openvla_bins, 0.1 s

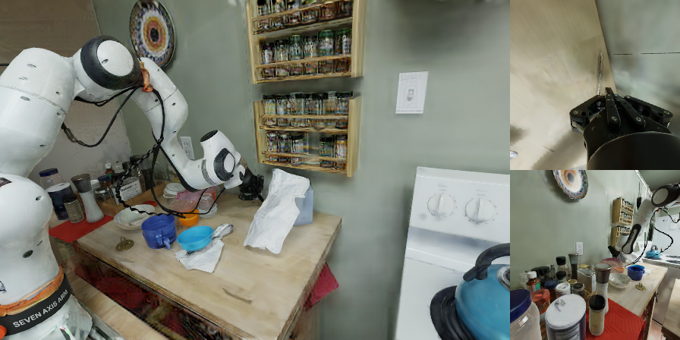R 21 115 1032, 50 67 56, 66 -71 25, 0. Camera 512, -9 -93 -35

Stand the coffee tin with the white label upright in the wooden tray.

128 128 128 128 128 128 0
